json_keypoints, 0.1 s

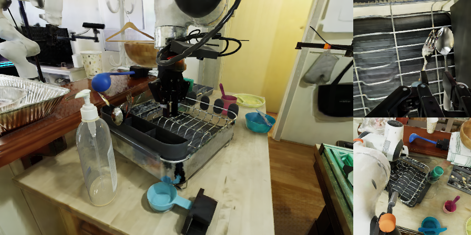R 599 187 162, -12 20 -97, 38 91 14, 24. Camera 391 614 380, 36 -82 -44, -91 -42 4
{"arm": {"points": [613.4, 163.2, 279.0, 590.6, 167.2, 159.2, 607.5, 207.3, 165.3]}}

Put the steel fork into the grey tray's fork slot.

{"arm": {"points": [628.3, 159.5, 265.5, 606.8, 162.0, 145.4, 624.1, 201.6, 151.1]}}
